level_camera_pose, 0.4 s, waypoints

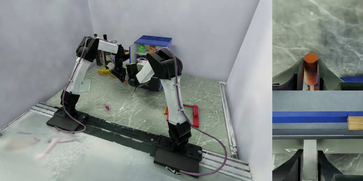R 48 530 882, 38 28 88, 92 -1 -39, 12. L -111 592 984, -12 98 14, 38 -9 92, 14. Camera 627, 0 58 82, 100 0 0
R512633471538528588592499461012 L472648496488598514538491592014

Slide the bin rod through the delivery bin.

R512633470538528588592499461010 L476647493490599513538492592000
